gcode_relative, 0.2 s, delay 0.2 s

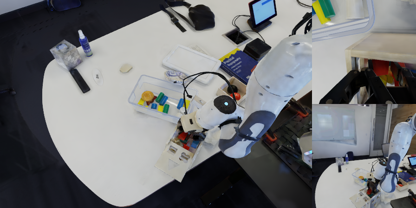R 369 381 101, 25 16 -95, -87 -39 -29, 38. Camera 122 690 968, 45 -28 -85, -55 -84 -1

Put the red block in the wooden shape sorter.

G91 G1 X0.1 Y-0.3 Z0.7 A0.0 B0.0 C0.0 S46.4
